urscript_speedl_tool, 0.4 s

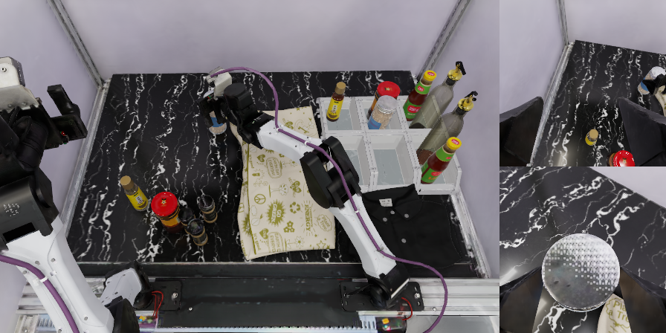R -131 843 718, -60 30 74, 78 0 63, 83. L -372 491 409, -21 20 96, 98 -1 21, 86. Camera 953, -2 86 51, 100 2 0

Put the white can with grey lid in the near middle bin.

speedl(in_tool([0.001, 0.001, 0.001, 0.00, 0.01, -0.01]), a=5) # right
rq_move(45) # right
speedl(in_tool([0.000, 0.000, 0.000, 0.00, 0.00, 0.00]), a=5) # left
rq_move(0) # left
